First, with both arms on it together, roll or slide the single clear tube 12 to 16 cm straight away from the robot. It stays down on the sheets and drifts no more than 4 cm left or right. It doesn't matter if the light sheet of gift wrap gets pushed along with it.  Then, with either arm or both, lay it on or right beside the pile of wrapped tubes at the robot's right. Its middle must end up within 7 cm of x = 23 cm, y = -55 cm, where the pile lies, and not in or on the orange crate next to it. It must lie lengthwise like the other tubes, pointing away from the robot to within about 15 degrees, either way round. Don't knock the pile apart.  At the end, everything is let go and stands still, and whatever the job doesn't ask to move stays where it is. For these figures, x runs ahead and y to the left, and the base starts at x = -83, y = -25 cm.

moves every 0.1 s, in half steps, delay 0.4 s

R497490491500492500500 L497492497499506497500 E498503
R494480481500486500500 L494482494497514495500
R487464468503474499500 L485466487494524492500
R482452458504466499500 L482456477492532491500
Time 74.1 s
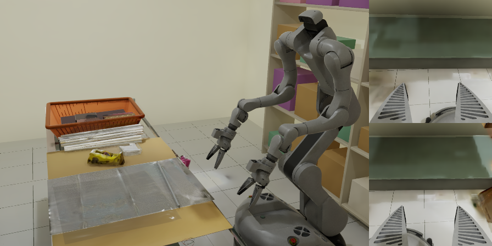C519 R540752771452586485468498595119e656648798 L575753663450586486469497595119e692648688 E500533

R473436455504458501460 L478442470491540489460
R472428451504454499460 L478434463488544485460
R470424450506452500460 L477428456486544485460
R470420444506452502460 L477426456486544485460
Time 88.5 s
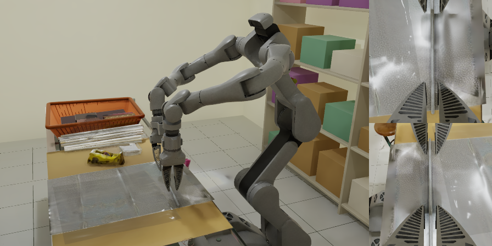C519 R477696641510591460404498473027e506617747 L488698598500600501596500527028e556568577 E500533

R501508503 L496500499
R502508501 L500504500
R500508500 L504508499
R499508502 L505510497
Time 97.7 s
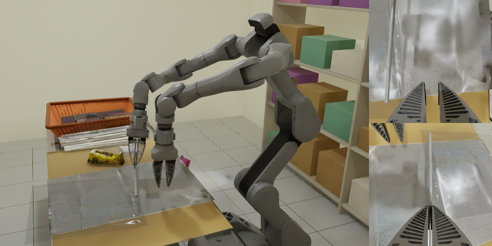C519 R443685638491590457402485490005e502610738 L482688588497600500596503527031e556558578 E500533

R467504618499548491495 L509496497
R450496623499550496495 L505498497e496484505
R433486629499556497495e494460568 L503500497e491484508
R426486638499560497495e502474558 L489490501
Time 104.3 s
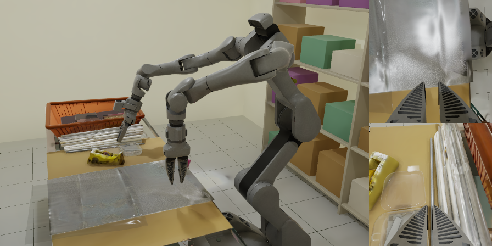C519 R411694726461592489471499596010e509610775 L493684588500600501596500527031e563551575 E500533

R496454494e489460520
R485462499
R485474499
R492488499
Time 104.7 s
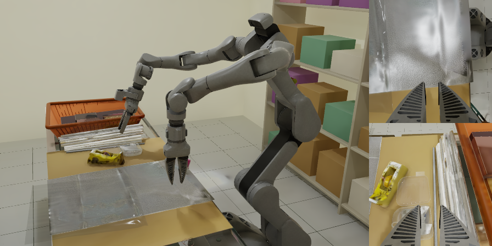C519 R414679724462592490470498595047e507606777 L493684588500600501596500527031e563551575 E500533

R494490498
R494492498
R494492498
R496494499
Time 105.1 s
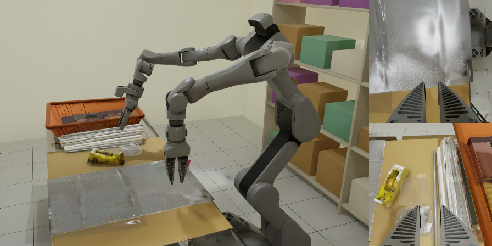C519 R414675723461592489470498595048e507602779 L493684588500600501596500527031e563551575 E500533

R498498499
hold
hold
hold
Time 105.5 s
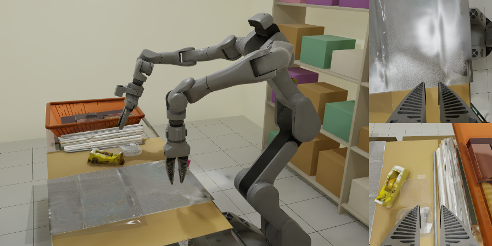C519 R413674723461591489470498595048e506602779 L493684588500600501596500527031e563551575 E500533

hold
hold
hold
hold
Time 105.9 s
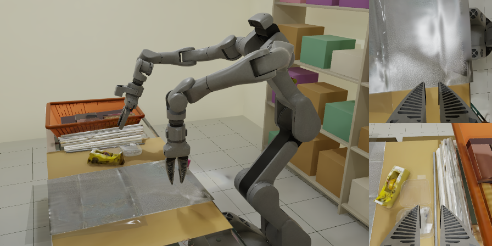C519 R413674723461591489470498595048e506602779 L493684588500600501596500527031e563551575 E500533

hold
hold
hold
hold
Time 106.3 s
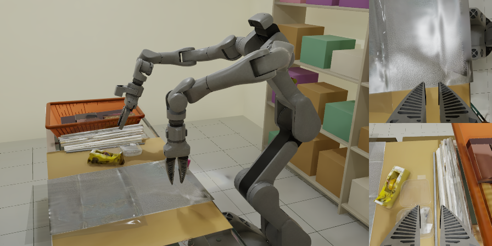C519 R413674723461591489470499595048e506602779 L493684588500600501596500527031e563551575 E500533

hold
hold
hold
hold
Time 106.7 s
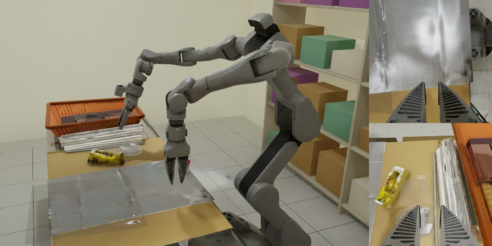C519 R413674723461591489470499595048e506602779 L493684588500600501596500527031e563551575 E500533

done
